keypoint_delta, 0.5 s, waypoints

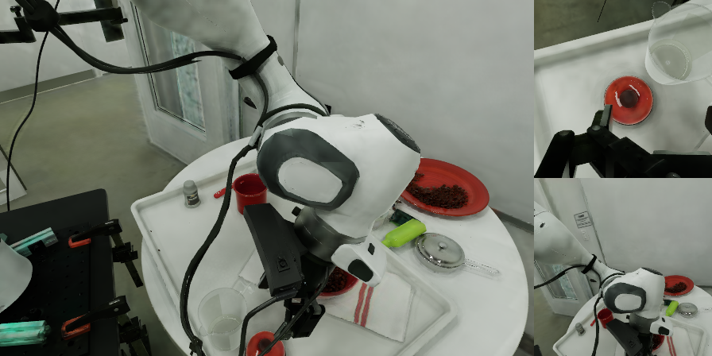R 6 484 275, -41 90 -12, -29 0 96, 82. Camera 587, 0 61 79, 100 0 0

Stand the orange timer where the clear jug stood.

R491505456500515522568516540
